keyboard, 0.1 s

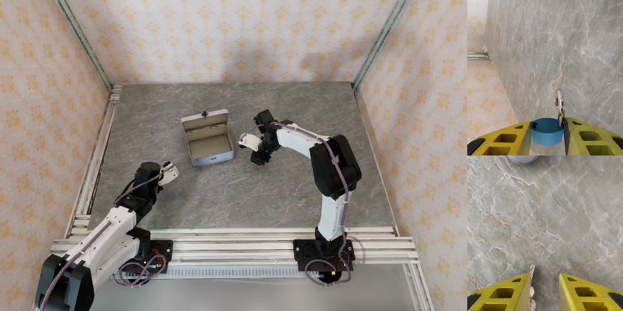R 93 926 515, -29 95 11, 34 -1 94, 19. L -293 866 427, -21 59 78, 38 78 -49, 23. Camera 955, 0 87 49, 100 0 0

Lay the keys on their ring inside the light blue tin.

R> w1 x1 L> x11
